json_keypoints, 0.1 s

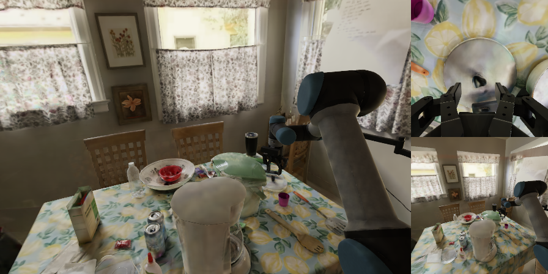R 582 -447 90, -1 2 -100, 100 3 0, 50. Camera 156 522 693, 64 -68 -36, -74 -67 -6
{"arm": {"points": [582.2, -449.0, 210.3, 546.7, -447.6, 90.5, 616.5, -445.7, 90.1]}}

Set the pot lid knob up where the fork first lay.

{"arm": {"points": [585.0, -449.7, 204.2, 550.1, -449.9, 84.2, 620.1, -448.2, 84.3]}}
